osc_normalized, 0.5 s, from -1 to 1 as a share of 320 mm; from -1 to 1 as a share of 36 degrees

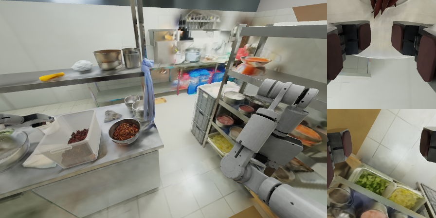R 360 -452 60, 1 -1 -100, 66 75 0, 101. L 751 971 64, 67 36 -65, -47 88 0, 38. Base. Camera 54 -1 682, 82 1 -58, 0 -100 -1

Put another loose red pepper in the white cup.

[0.000, 0.000, 0.000, 0.000, 0.000, 0.000, -1.00, 0.004, -0.009, 0.010, 0.002, -0.003, 0.000, 0.31, 0.000, 0.000, 0.000]
